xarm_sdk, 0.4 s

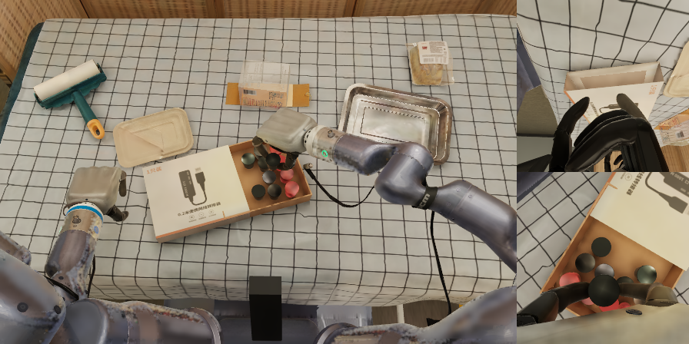R 367 5 97, -27 21 -94, 61 79 0, 24, tips -1 97 113, -16 120 140, -25 79 102, -36 79 79, -53 78 71. L 258 298 92, 12 -53 -84, 98 22 0, 33, tips 34 92 115, 61 120 134, 54 77 86, 61 79 67, 72 81 52. Camera -3 -1 860, 41 4 -91, 7 -100 -2
right.set_servo_cartesian([366.5, 5.4, 96.8, -179.8, -20.2, 142.3])
right.set_gripper_position(195)
right.move_thumb(-1.2, 97.1, 113.0)
right.move_index(-15.6, 119.6, 139.7)
right.move_middle(-25.4, 78.7, 102.3)
right.move_ring(-36.2, 78.5, 78.7)
right.move_little(-52.6, 78.4, 71.1)
left.set_servo_cartesian([257.7, 298.0, 92.1, -179.9, 33.0, 102.8])
left.set_gripper_position(274)
left.move_thumb(33.9, 91.6, 115.4)
left.move_index(60.7, 119.5, 133.7)
left.move_middle(53.7, 76.5, 85.9)
left.move_ring(60.8, 78.9, 67.2)
left.move_little(71.5, 80.9, 51.8)

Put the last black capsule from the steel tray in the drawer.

right.set_servo_cartesian([359.8, 48.7, 52.6, -179.5, -19.9, 142.2])
right.set_gripper_position(0)
right.move_thumb(-1.3, 97.1, 113.1)
right.move_index(-15.6, 119.4, 139.6)
right.move_middle(-25.4, 78.7, 102.2)
left.set_servo_cartesian([257.7, 298.0, 92.1, -179.9, 33.0, 102.9])
left.set_gripper_position(340)
left.move_thumb(33.6, 92.0, 114.9)
left.move_index(60.6, 118.9, 133.5)
